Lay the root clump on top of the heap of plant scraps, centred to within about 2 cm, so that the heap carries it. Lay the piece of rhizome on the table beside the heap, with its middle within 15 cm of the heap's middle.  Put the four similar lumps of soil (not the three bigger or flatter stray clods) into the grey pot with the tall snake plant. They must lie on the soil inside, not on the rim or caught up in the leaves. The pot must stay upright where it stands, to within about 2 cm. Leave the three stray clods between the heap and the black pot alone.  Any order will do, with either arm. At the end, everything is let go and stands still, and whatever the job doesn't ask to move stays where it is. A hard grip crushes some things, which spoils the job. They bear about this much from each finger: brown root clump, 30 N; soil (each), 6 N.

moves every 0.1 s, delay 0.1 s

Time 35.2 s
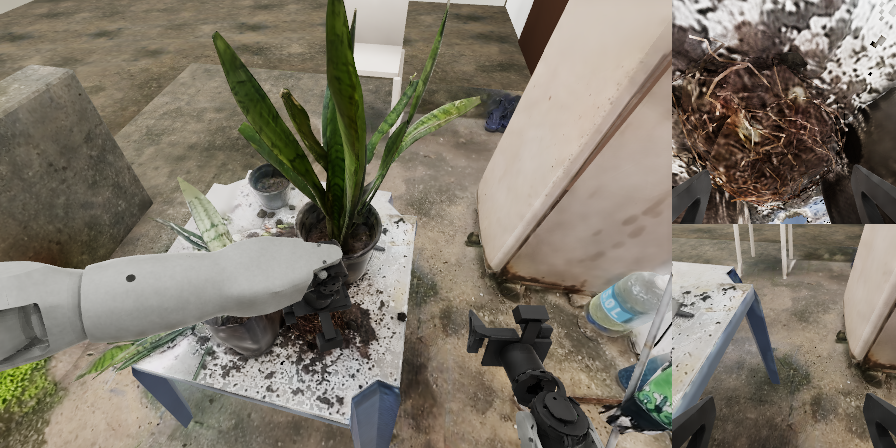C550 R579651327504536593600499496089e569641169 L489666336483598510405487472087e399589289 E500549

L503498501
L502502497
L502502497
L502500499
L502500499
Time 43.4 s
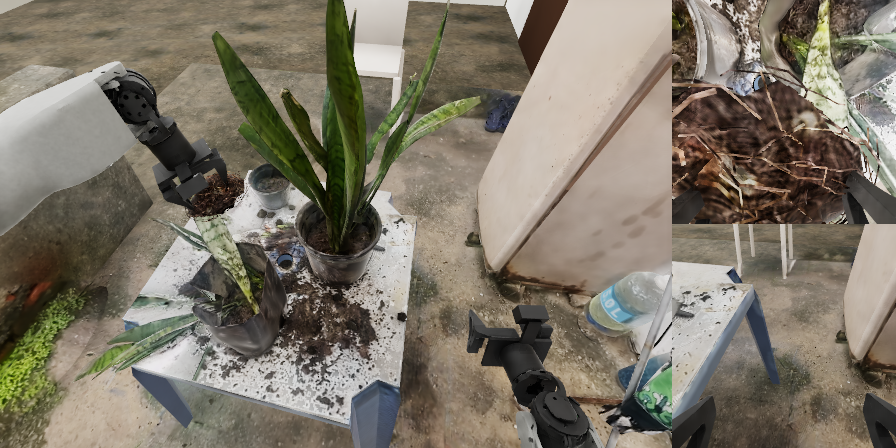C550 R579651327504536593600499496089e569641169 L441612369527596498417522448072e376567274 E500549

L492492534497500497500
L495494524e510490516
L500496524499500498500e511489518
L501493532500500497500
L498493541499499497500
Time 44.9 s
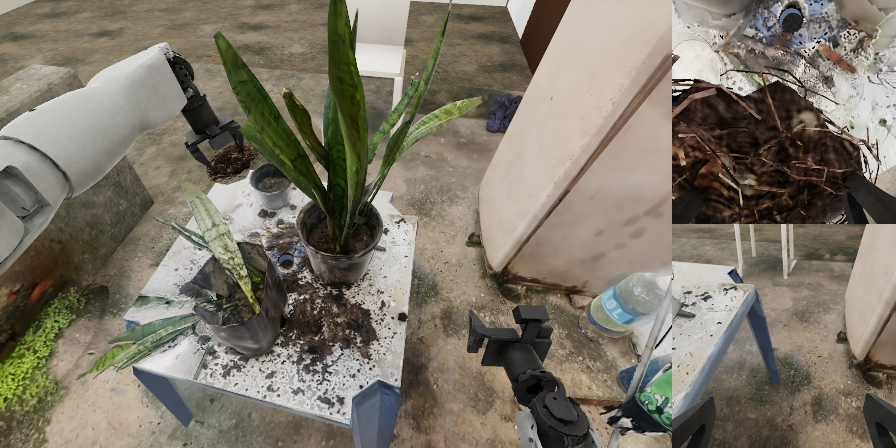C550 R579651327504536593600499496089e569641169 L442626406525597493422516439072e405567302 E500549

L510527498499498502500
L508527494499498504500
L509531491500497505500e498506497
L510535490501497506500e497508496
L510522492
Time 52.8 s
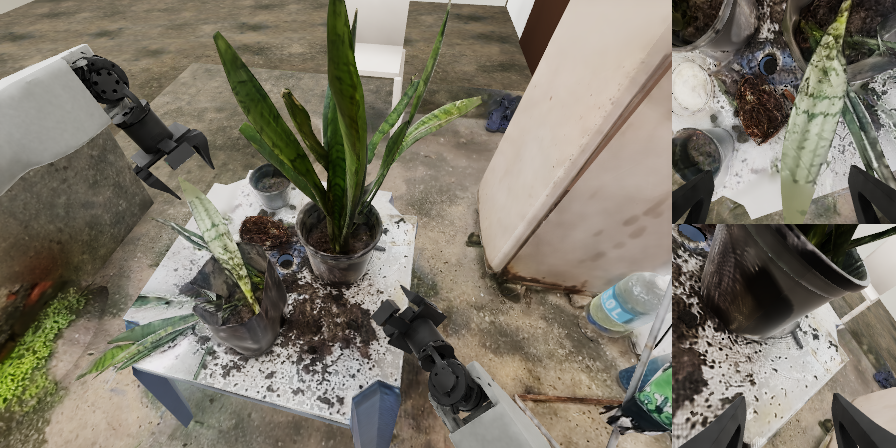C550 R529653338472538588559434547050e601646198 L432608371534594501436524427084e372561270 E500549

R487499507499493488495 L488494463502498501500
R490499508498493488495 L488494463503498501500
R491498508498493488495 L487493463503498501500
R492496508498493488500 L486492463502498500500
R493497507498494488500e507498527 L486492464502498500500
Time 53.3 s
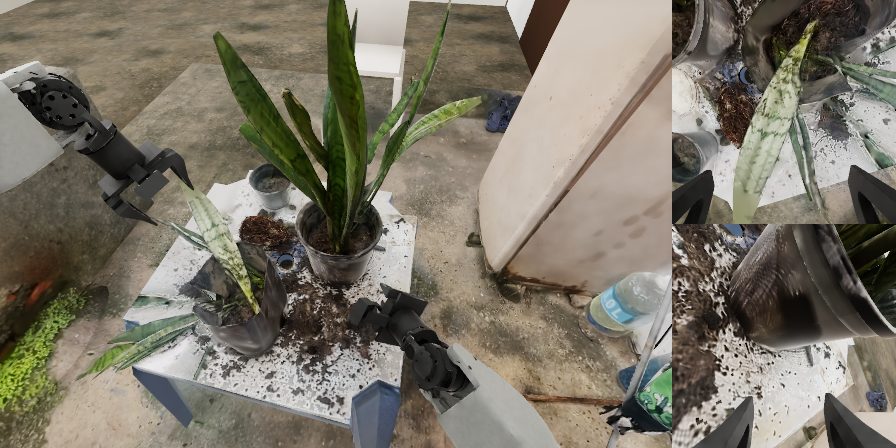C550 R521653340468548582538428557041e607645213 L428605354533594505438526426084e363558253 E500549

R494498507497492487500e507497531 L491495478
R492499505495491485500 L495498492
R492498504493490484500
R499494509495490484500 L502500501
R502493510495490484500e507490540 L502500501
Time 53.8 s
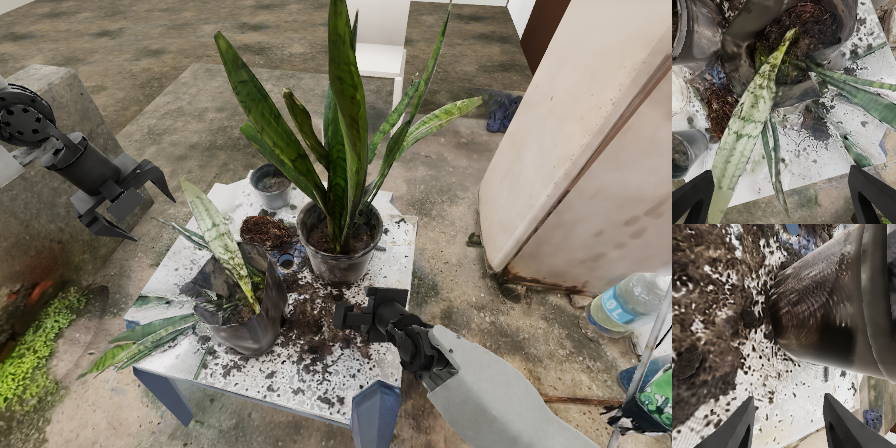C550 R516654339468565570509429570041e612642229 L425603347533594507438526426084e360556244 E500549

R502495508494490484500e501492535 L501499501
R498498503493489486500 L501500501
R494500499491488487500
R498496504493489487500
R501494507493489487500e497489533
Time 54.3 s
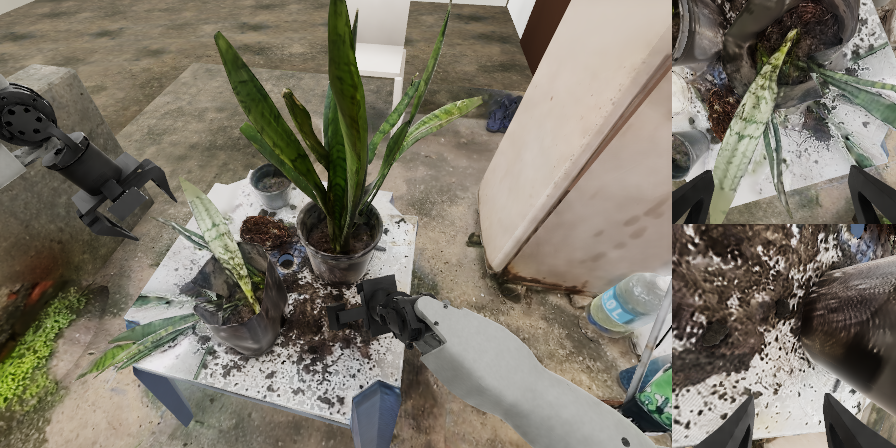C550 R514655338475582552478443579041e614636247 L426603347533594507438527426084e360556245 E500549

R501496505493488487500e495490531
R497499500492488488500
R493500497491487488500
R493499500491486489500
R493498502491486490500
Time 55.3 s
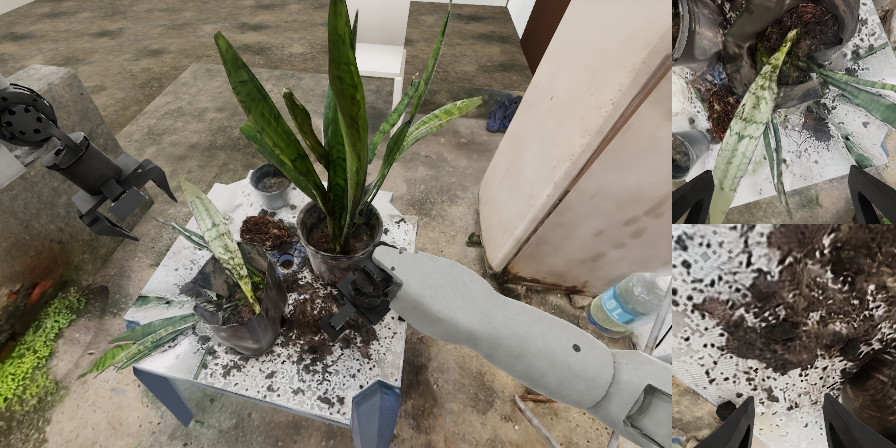C550 R512661334495599512426488567041e609624274 L426603347533594507438527426084e360556245 E500549

R492515501493490495500e493486521
R493518497496494498500e499486517
R498514501498497499500
R501508506499499499500
R501509503e502489510
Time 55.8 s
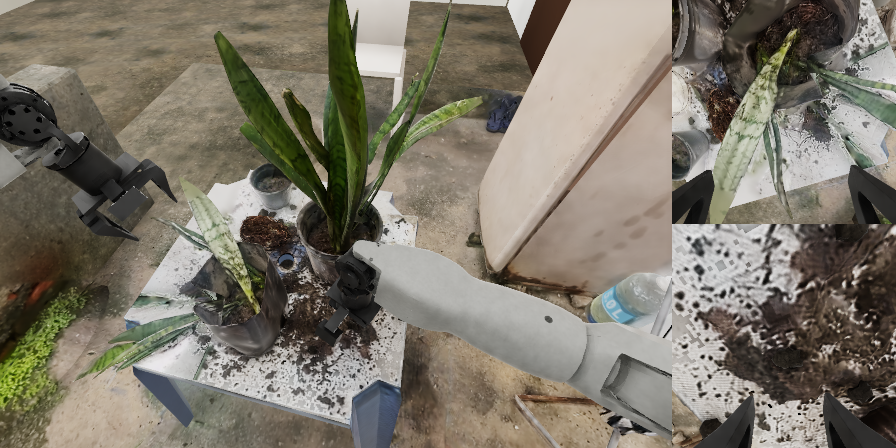C550 R510668333499600503419497559041e606620281 L426603347533594507438527426084e360556245 E500549

R499508501499498499500e504487512
R501505503
R502503507500499500500
R501506502e502491508
R500506500499499499500e503488510
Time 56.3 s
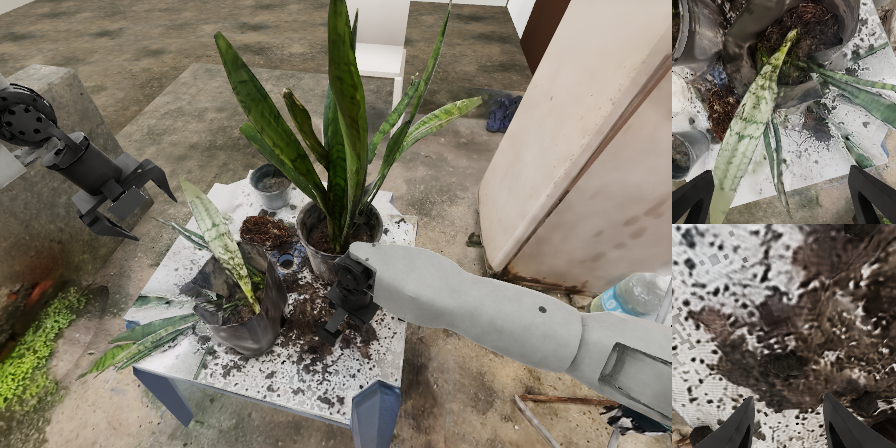C550 R508672333499600502417498556041e607616285 L426603347533594507438527426084e360556245 E500549

R502501503
R502496507
R500497503
hold
hold
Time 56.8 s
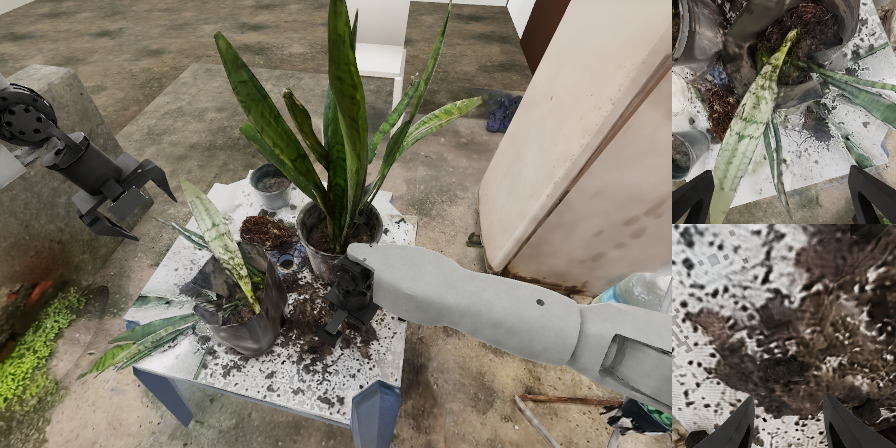C550 R509672333500600502417499556041e607614286 L426603347533594507438527426084e360556245 E500549

hold
R501509500
R502516499
R502518499
R501514497e502497502
R501512498e502494504
R501508501
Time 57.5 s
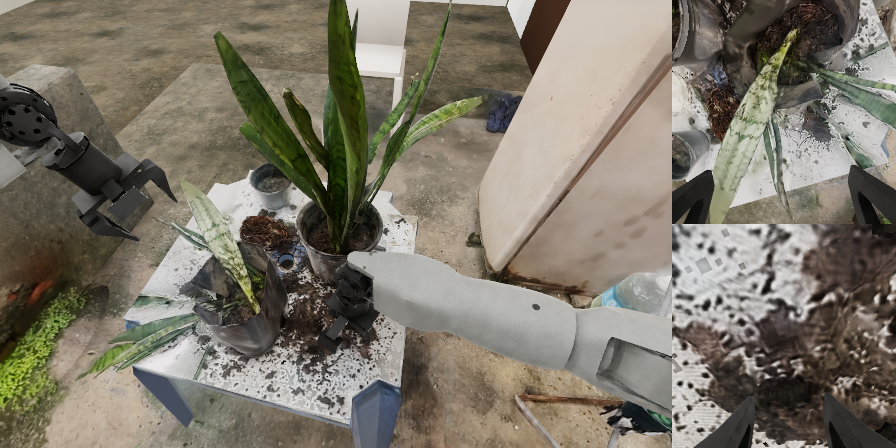C550 R509680331501600500416501555041e607615286 L426603347533594507438527426084e360556245 E500549

R501504507
R501505504
R500507501
R500508501
R500507501e501496504
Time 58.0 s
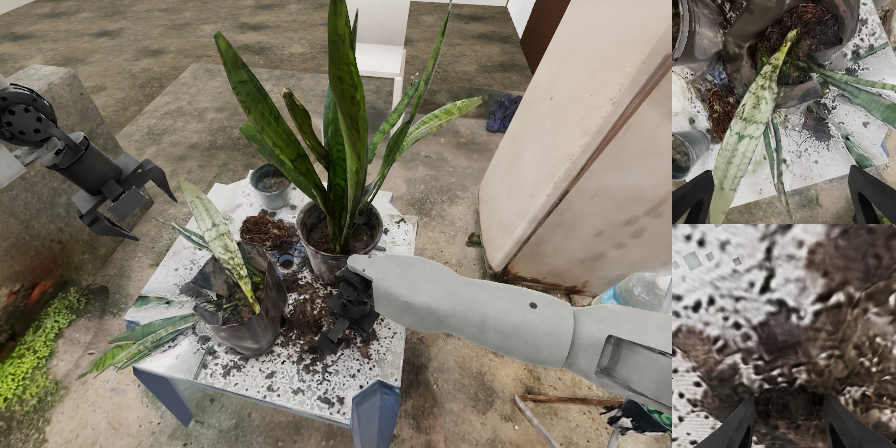C550 R510682334500600501417500557041e607614287 L426603347533594507438527426084e360556245 E500549

R500505499500500500486e501495504
R500500500500500500486 B500500500
R500500500500500500493
R501499502
hold
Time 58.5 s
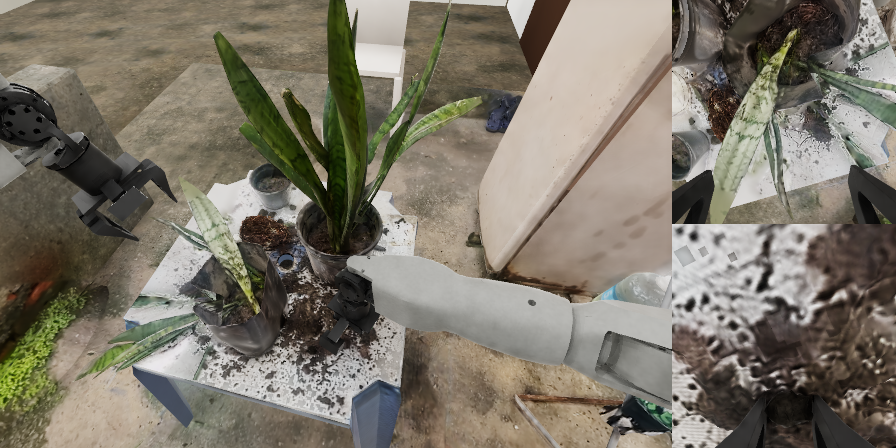C550 R510682333501600502417500556027e607613288 L426603347533594507438527426084e360556245 E500549

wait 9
R500500500500500500495
R500500500500500500495
hold
hold
hold
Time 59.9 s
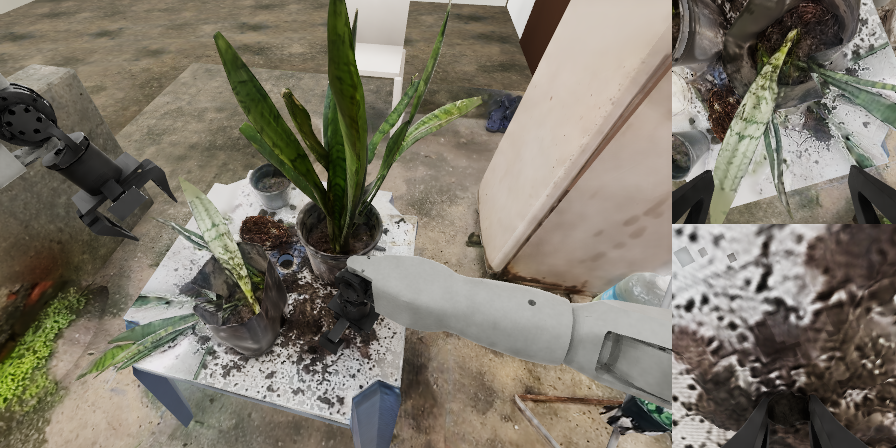C550 R510682333500600502417499556022e607613288 L426603347533594507438527426084e360556245 E500549

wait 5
R500500500500500500505
R500500500500500500505
hold
hold
hold
hold
R500500500500500500495
R500500500500500500495
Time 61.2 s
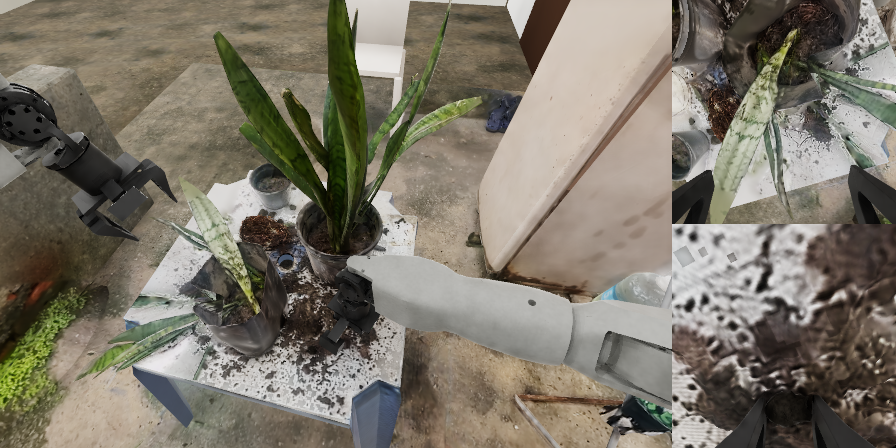C550 R510682333500600502417499556025e607613288 L426603347533594507438527426084e360556245 E500549

R500500500500500500495
hold
hold
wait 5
R499485500
R499470499
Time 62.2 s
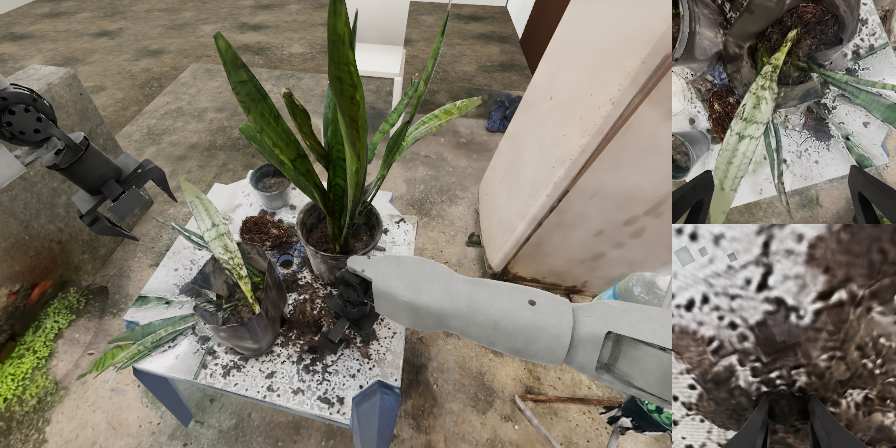C550 R510682333501600501417500556022e609612288 L426603347533594507438527426084e360556245 E500549

R499453506503499504500
R497442515507499509500
R502445522509499513500
R506454525510500516500e532483495
R514460526509500517500e536485489
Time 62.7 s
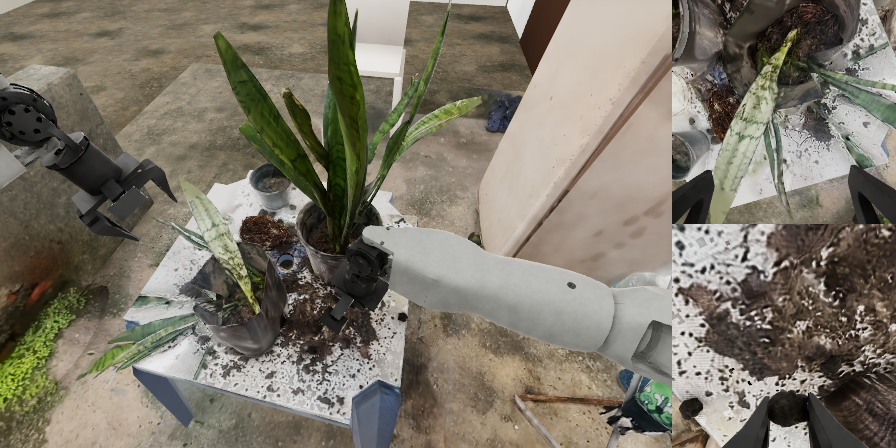C550 R508656340482598512419479555022e617606288 L426603347533594507438527426084e360556245 E500549

R520461527508499517500
R527461530506499516500
R531462529505499515500
R532467533503499515500
R532470536502499515500
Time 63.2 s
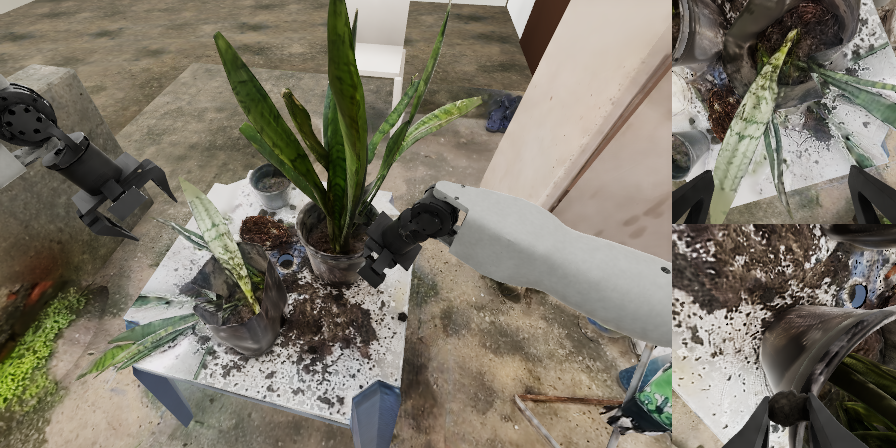C550 R519636354454586521428450549022e630600283 L426603347533594507438527426084e360556245 E500549

R511490534501500510500
R492509530500500506500e482512507
R476517522499498504500e472517512
R469519511499497504500
R474518506
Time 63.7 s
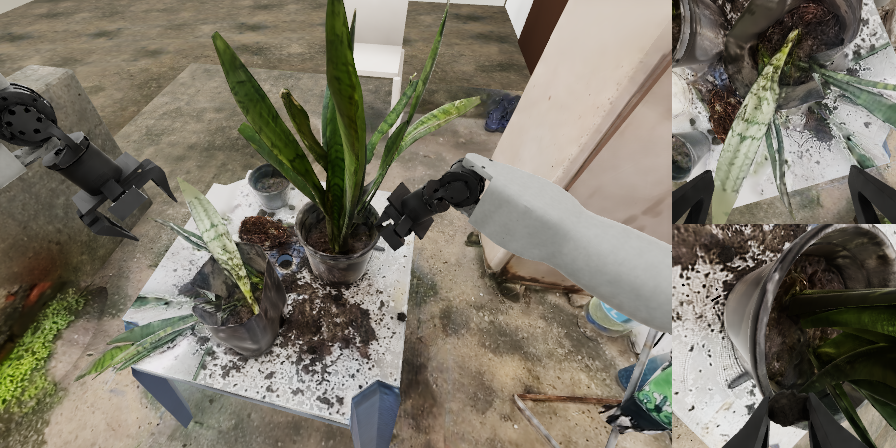C550 R519637369444580521435442550022e630601283 L426603347533594507438527426084e360556245 E500549

R482517505
R487516504
R490513503
R491507501
R492506501
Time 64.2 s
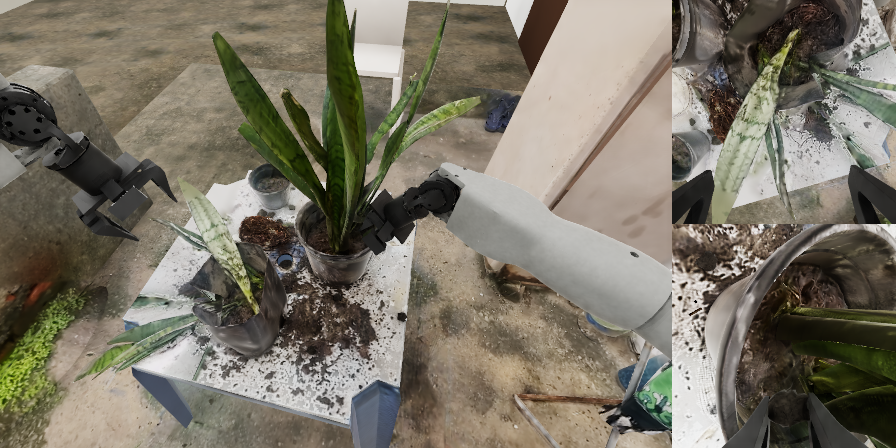C550 R514642371444580521435442549022e624604285 L426603347533594507438527426084e360556245 E500549

R493507501
R494508500
R493508499
R493509499
R493510499
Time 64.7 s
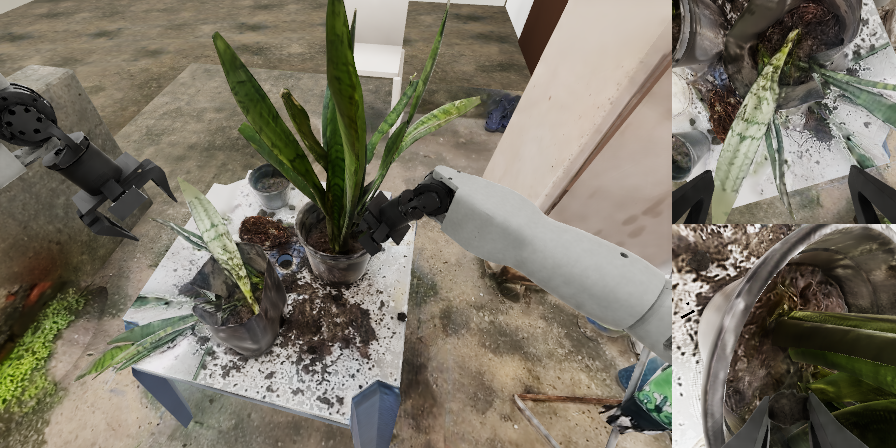C550 R513644372443579521436441549022e622605286 L426603347533594507438527426084e360556245 E500549

R495508498500499500509
R497507497500499499509
R498506497500499499507
R499508496
R500508496
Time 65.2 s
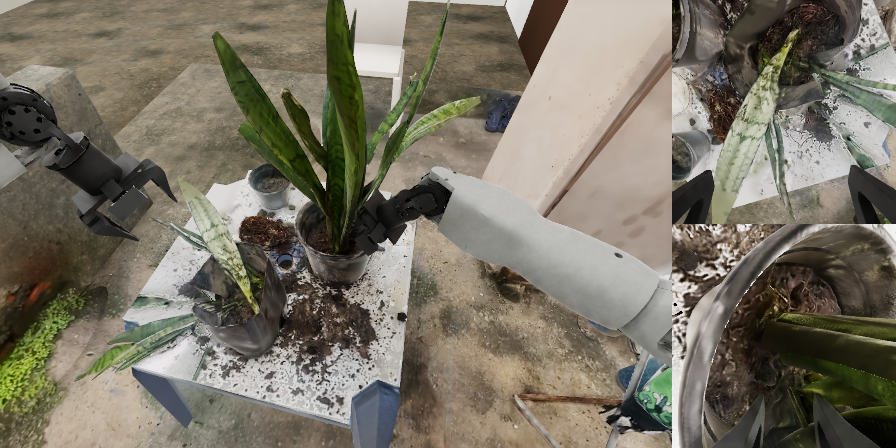C550 R511644373442578522437439548030e621605286 L426603347533594507438527426084e360556245 E500549

R500508496
R500508496
R500507496
R500507496
R500506497
R500506497
R500506497
R500506497
R500506497
R500506496
R500506497
R500506497
R500506497
R500505497
R507493494
R514480492
R526468487
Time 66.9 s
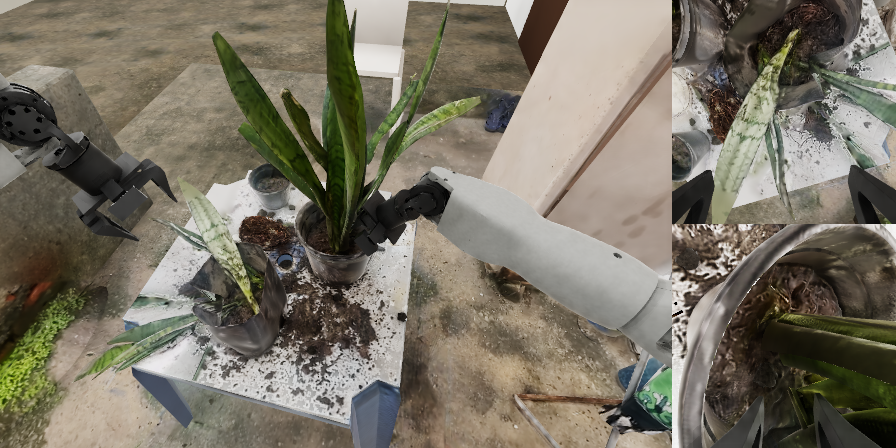C550 R512643370443580520434441547030e624604285 L425603347533594507438527426084e360556244 E500549

R537458490500501500500
R542466490500502496509
R538478486499502492509
R520485492500501495505
R504501493499501493500
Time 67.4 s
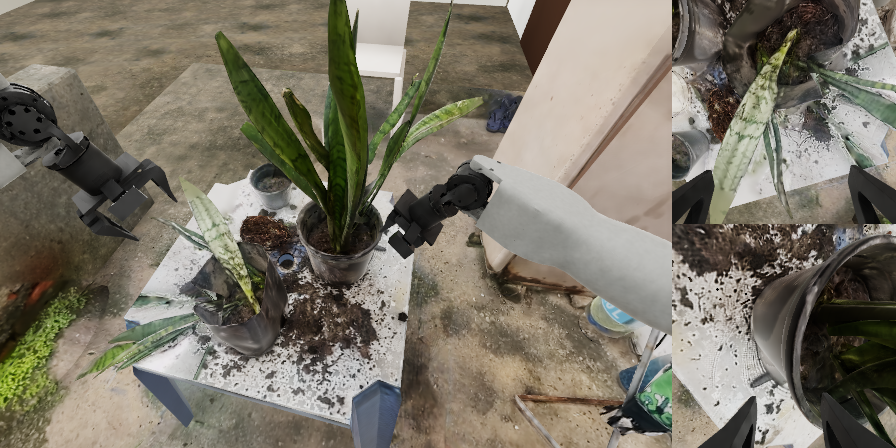C550 R529636361452586517429451551039e633599281 L426603347533594507438527426084e360556245 E500549

R495516491497501489500
R492511493498500492500e487506507
R493507493499499494500e490506504
R502513490498500491500
R505515489498501491500
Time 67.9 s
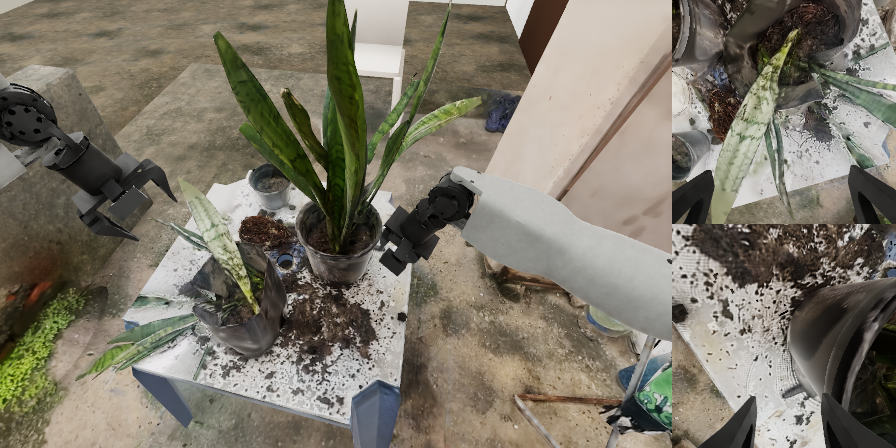C550 R529646355468594510422468553039e631600282 L426603347533594507438527426084e360556245 E500549

R506515488498501492500
R508515486498501491500
R508516486498500491500
R508518484498500492500
R508517485499500492500
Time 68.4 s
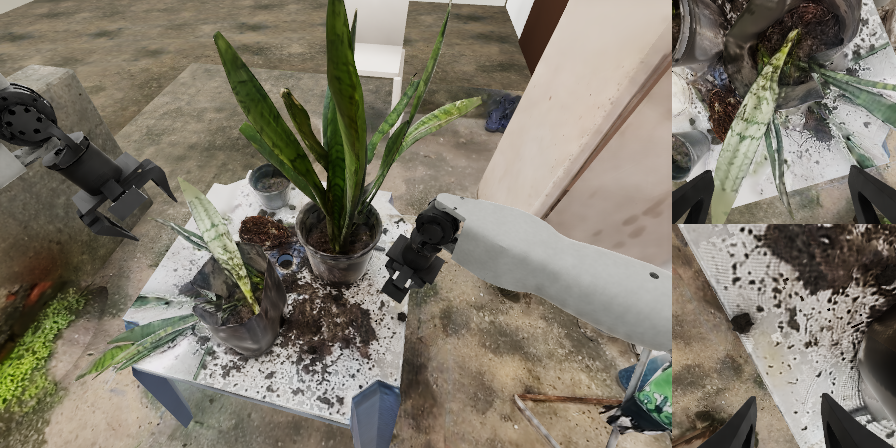C550 R536659346487599503418487556039e631602281 L426603347533594507438527426084e360556245 E500549

R508516487499500493500
R504508493500500496500
R501506498501501498500
R501506500501501499500
R500507500501500499500
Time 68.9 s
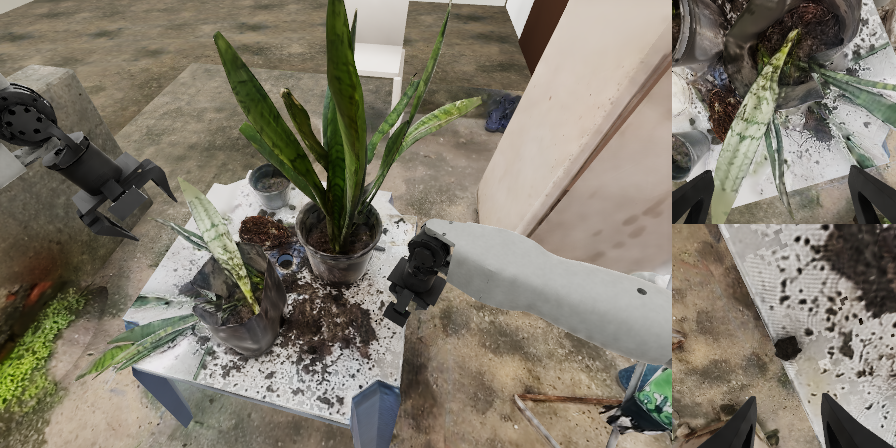C550 R539667340497600500417497556039e631603280 L426603347533594507438527426084e360556245 E500549

R499506500e500495504
R499504501501500500500e501494505
R499500504
R498494509502502501500
R499496508
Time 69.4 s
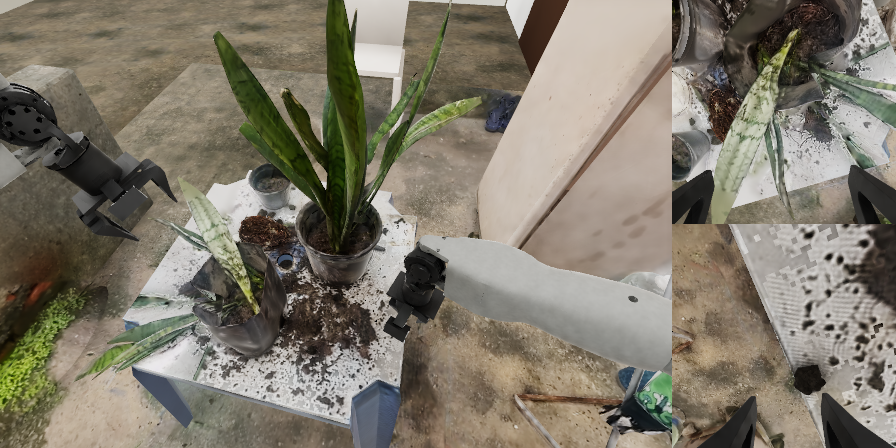C550 R541673336501600498417502555039e631604279 L426603347533594507438527426084e360556245 E500549

R499499506502501500500
R498498505
R497496506e500494505
R496494507e500493506
R496492509
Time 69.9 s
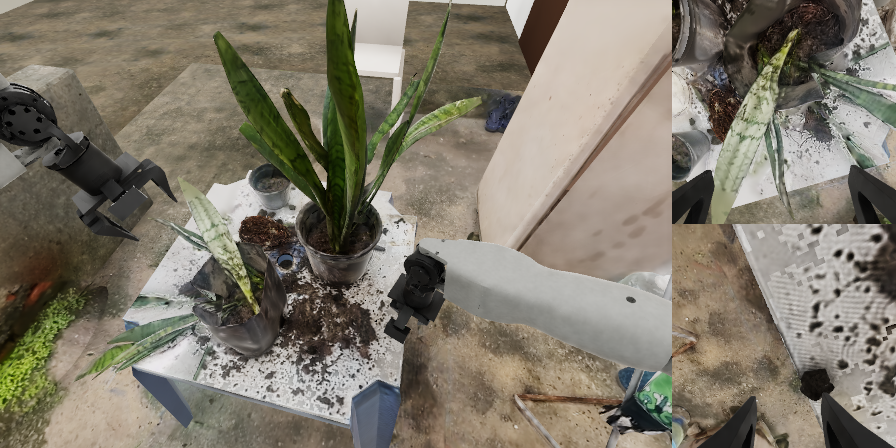C550 R542676334503600498417504555039e631603280 L426603347533594507438527426084e360556245 E500549

R496489511502501502500
R496490510502501502500
R496491508502500502500
R497494506
R498497503
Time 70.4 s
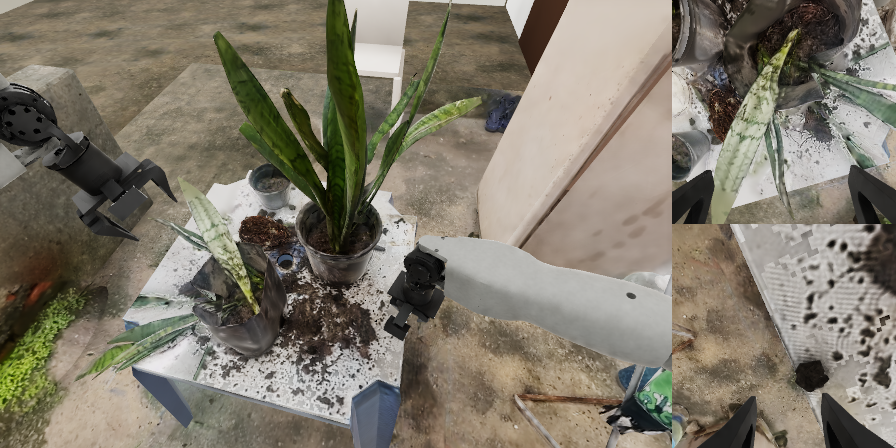C550 R541674337502600500417502556039e631602281 L426603347533594507438527426084e360556245 E500549

R499498501
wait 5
R497504501
R495506502
R494507502501500501500
R494508502
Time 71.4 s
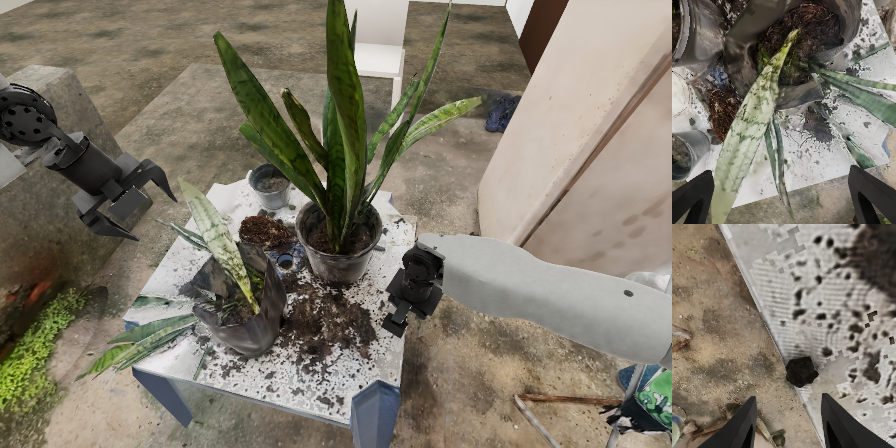C550 R539674339500600500417500556039e630602281 L426603347533594507438527426084e360556245 E500549

R496508501
R496509501
R496508500
R498506499
R499504498
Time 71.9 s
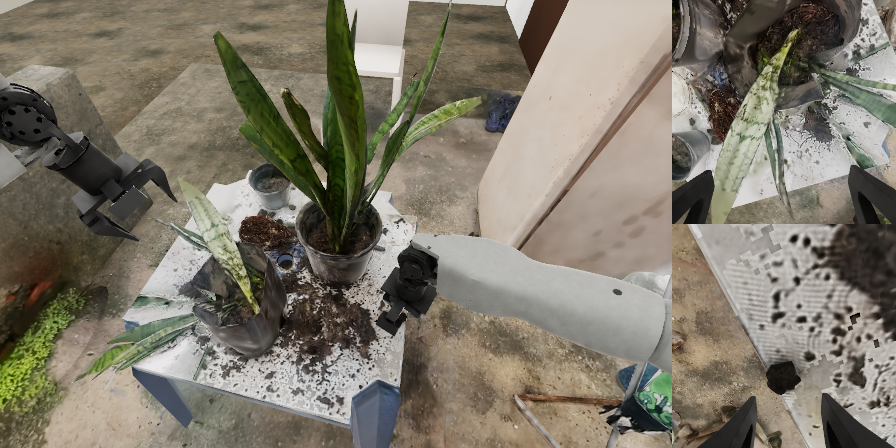C550 R537676340500600501418499557039e628603282 L426603347533594507438527426084e360556245 E500549

R500503498
R500503498
R501503498
R501502499
hold
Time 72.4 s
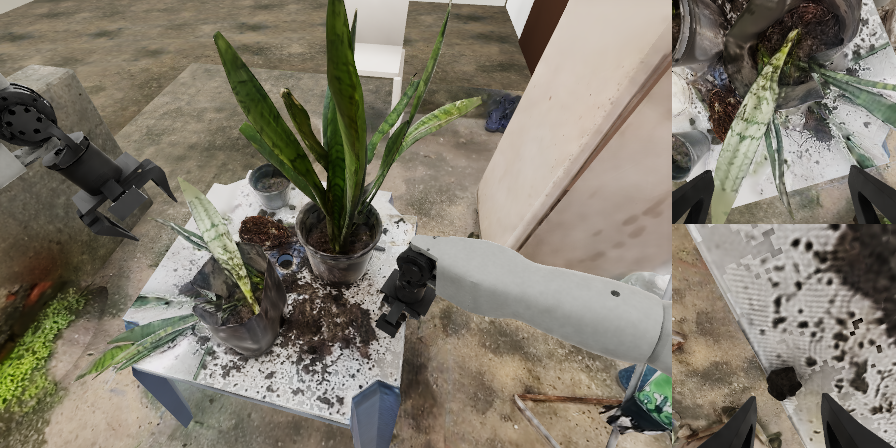C550 R538677339500600500418500557039e628604282 L426603347533594507438527426084e360556245 E500549

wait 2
R500504499
R500508499
R501511497
R500510497
R500506498
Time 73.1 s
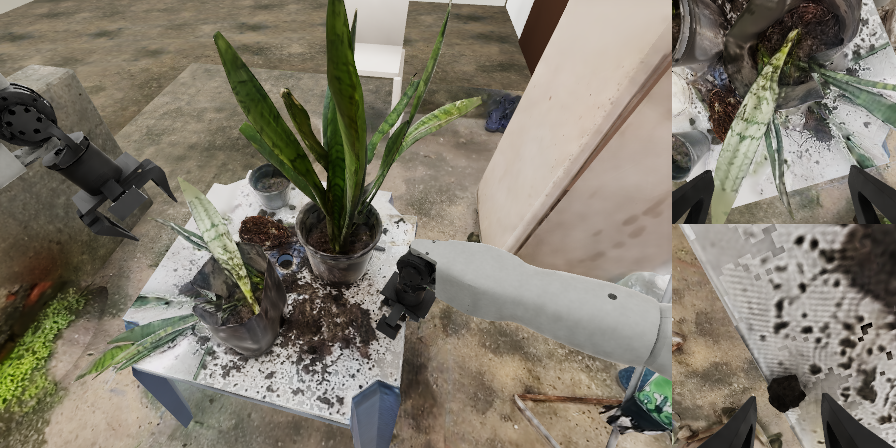C550 R538680339500600501418500557039e628605281 L426603347533594507438527426084e360556245 E500549

R500505499
R499506500
R500508499
R499506498500500500485
R499502498500500500485
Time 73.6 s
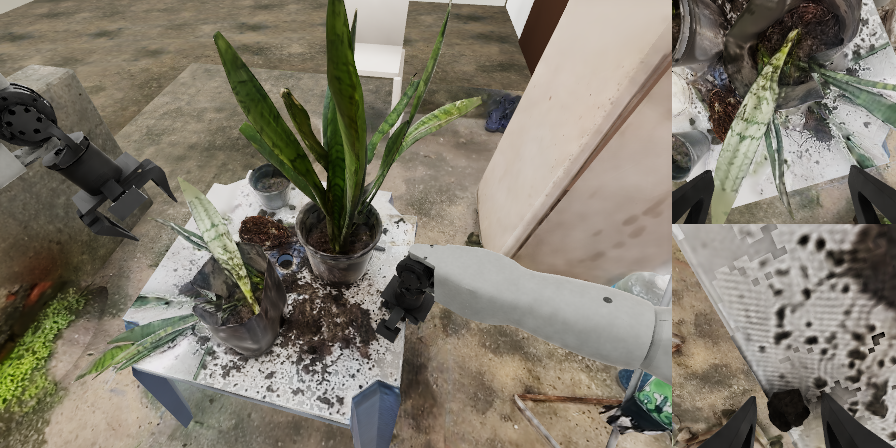C550 R538683339500600501418500557032e627606281 L426603347533594507438527426084e360556245 E500549

R500500500500500500492
R498500501
R498500501
R498500501
R498500501
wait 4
R499500500500500501495
R499500500500500501495
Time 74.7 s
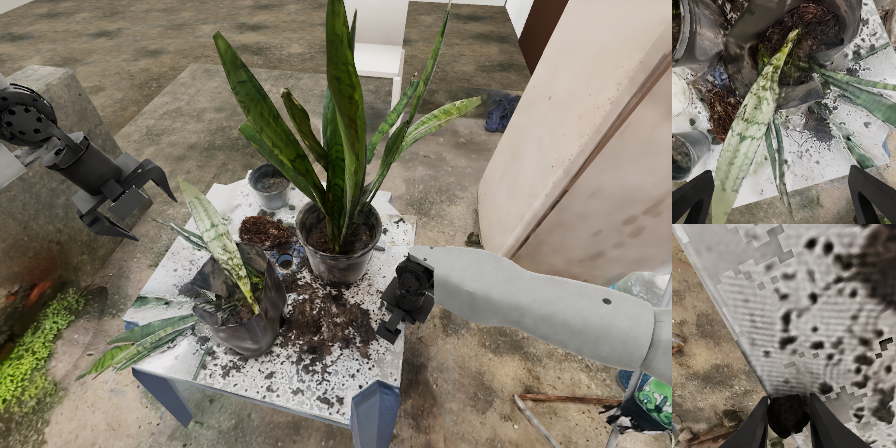C550 R538683338501600500418500557023e627606281 L426603347533594507438527426084e360556245 E500549

hold
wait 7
R494486502
R490472502
R487456509503499503500
R485443515504499504500
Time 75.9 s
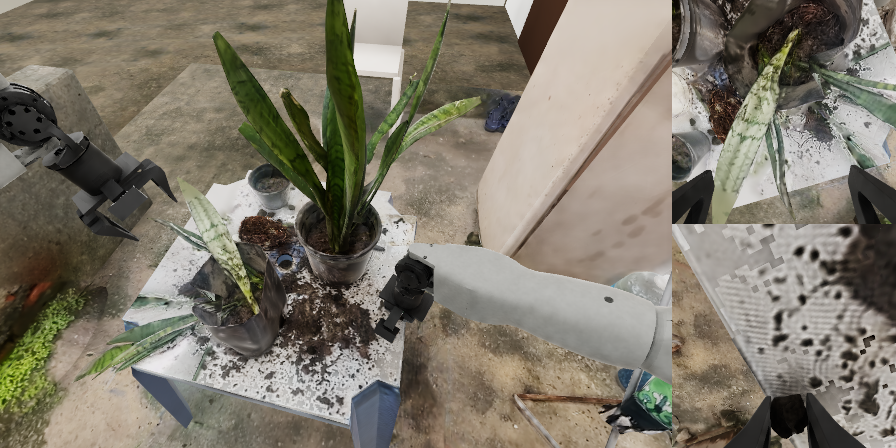C550 R535676339498600502417497556021e627604282 L426603347533594507438527426084e360556245 E500549

R487444525507501508500
R488449531508501510500
R491454532509501512500
R495456531509501513500
R501456527509501513500
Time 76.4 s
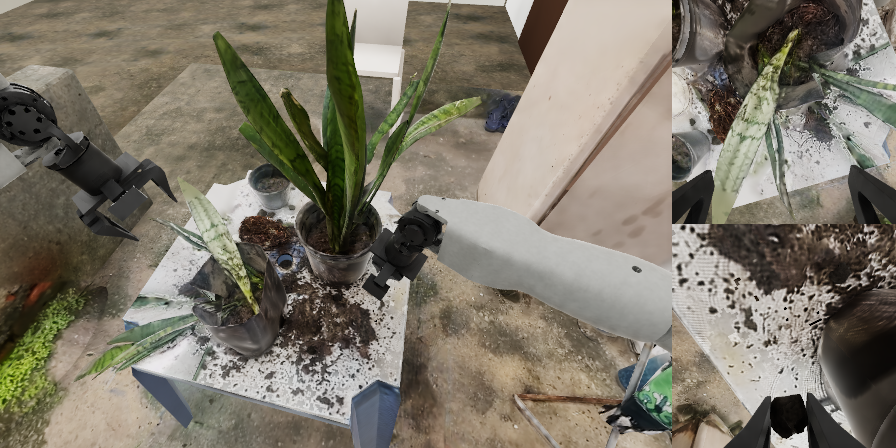C550 R524650355476595518421470554021e629599285 L426603347533594507438527426084e360556245 E500549

R505455524510501513500
R507458521510501513500e517497487
R507463520510501514500e515501486
R496490517506500509500
R488518514501500502500
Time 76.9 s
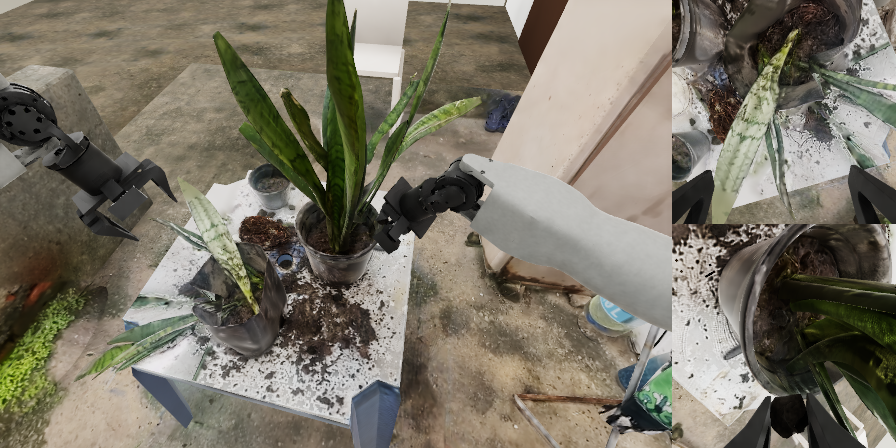C550 R523628368453580537434440545021e632597283 L426603347533594507438527426084e360556245 E500549

R478525515499500500500
R481513508
R487513506
R491516506
R495519508
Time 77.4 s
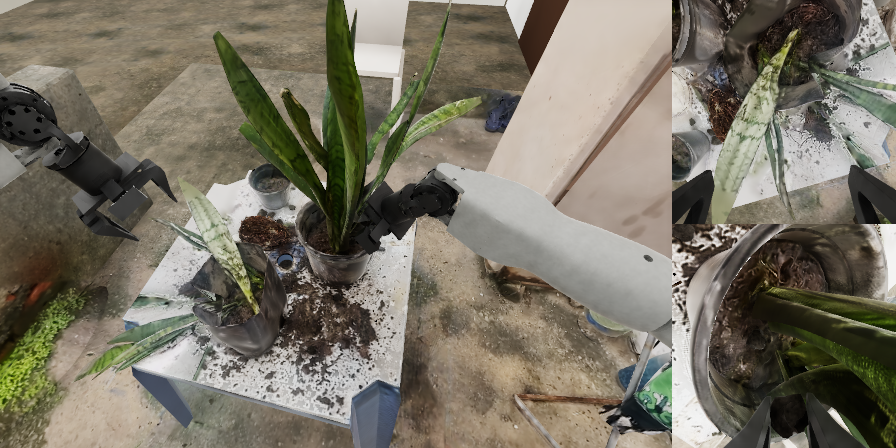C550 R515637374452579537435439545021e626601286 L426603347533594507438527426084e360556245 E500549

R494518504
R493514502
R497508500
R500507500
R502509501
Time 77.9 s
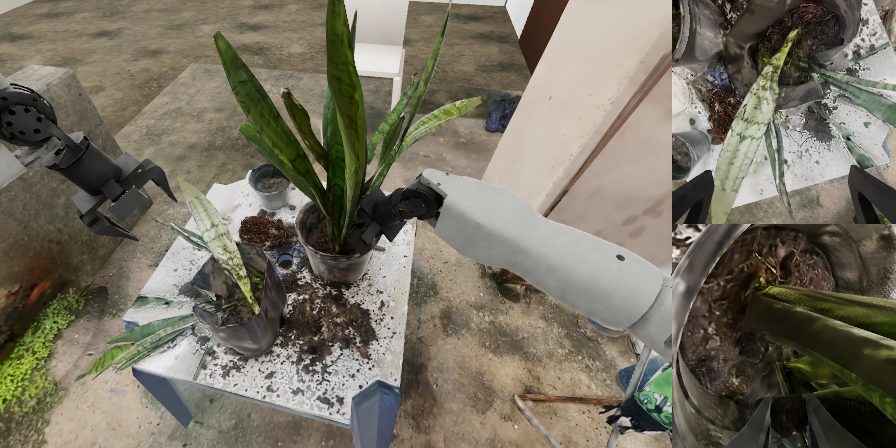C550 R512641376452579537435439546021e622603287 L426603347533594507438527426084e360556245 E500549

R501510501
R500511500
R500510500
R500509500
R501506499499500499509
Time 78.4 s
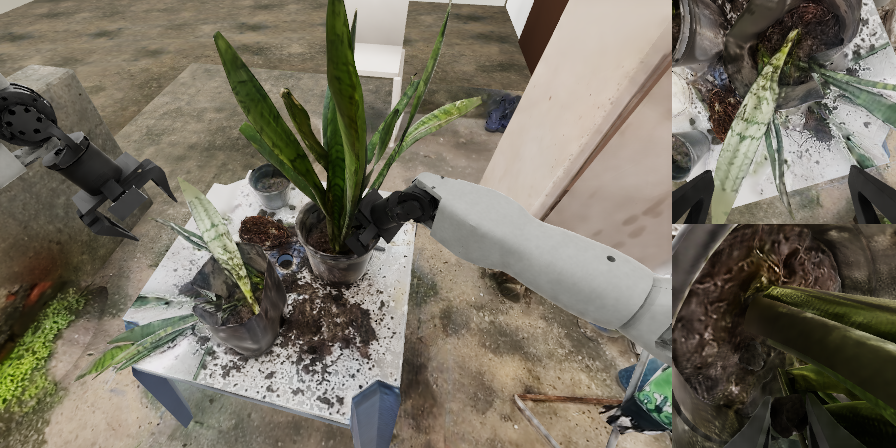C550 R511645377452579537435439546021e620604287 L426603347533594507438527426084e360556245 E500549

R502504499499500499509
R502502498499500499507
R502502498
R502502498
R502501499
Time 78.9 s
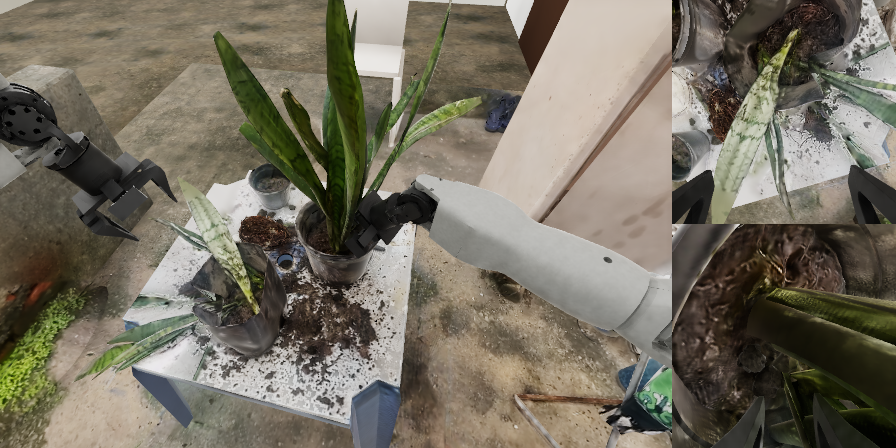C550 R511646377452580537435439546029e620605287 L426603347533594507438527426084e360556245 E500549

R502501499
R501501499
hold
hold
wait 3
R507487495
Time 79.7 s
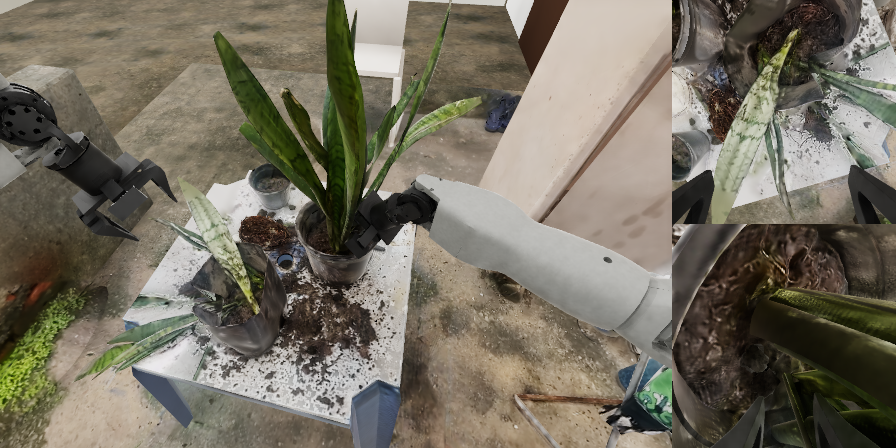C550 R511646377452580536435440546029e621604287 L426603347533594507438527426084e360556245 E500549

R513474491
R522464483501499499500
R532459480
R528470474503499495510
R521484469505498491510
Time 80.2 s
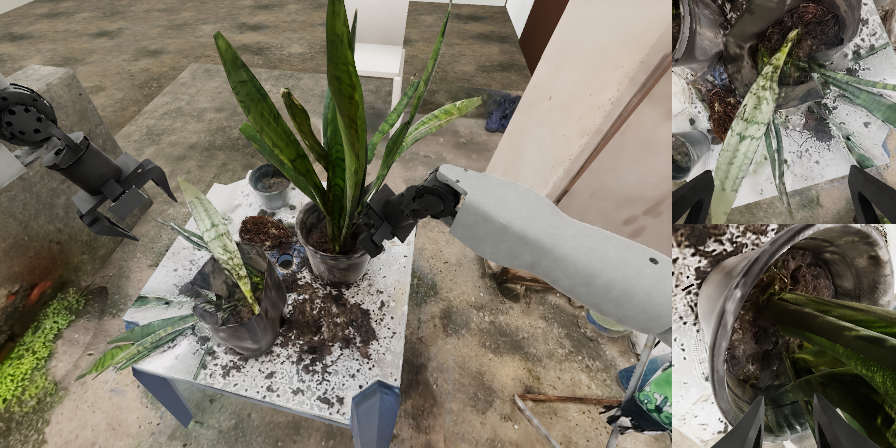C550 R519632368453581536432441544033e629600284 L426603347533594507438527426084e360556245 E500549

R511494471504497491506
R494503473504495490500
R486511476505495487500
R485508483504496491500e488506506
R478508484504494492500e482509509
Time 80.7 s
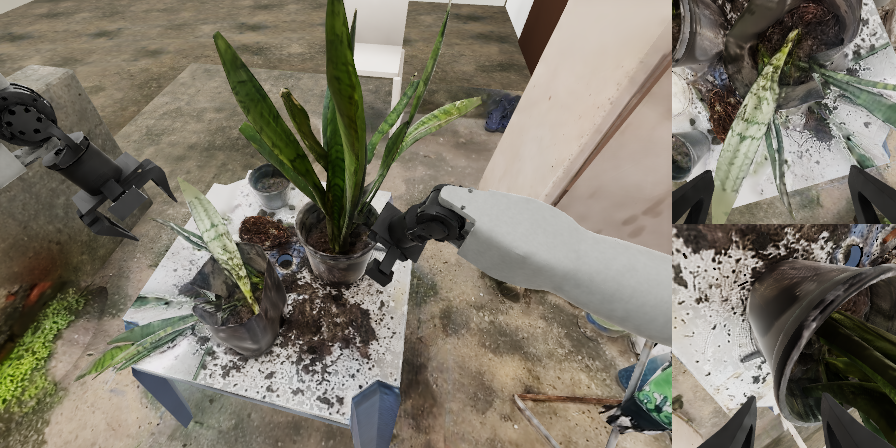C550 R518635354467586538419454536039e631598283 L426603347533594507438527426084e360556245 E500549

R479515485505494488500
R482515486503495490500
R479516488502495491500
R482520491504495488500
R486516494504495490500
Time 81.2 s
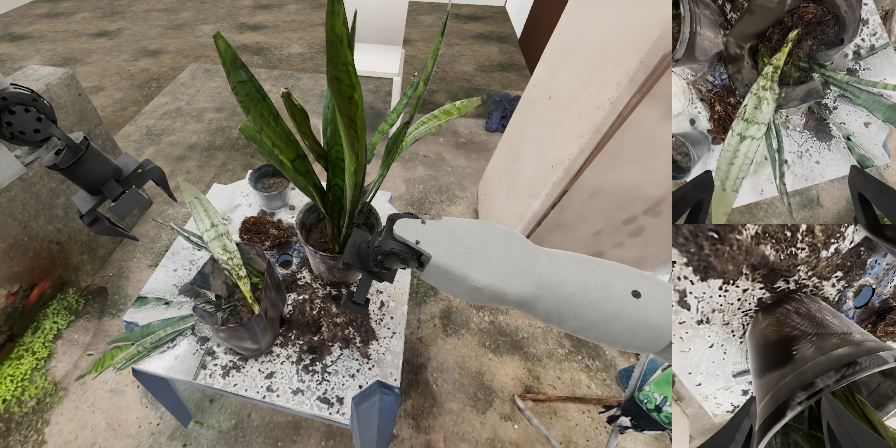C550 R510643349481589542408469525039e622601288 L426603347533594507438527426084e360556245 E500549

R483520492502494491500
R486525494503494489500
R490523496503495490500
R487524495502495491500
R490529497502495489500
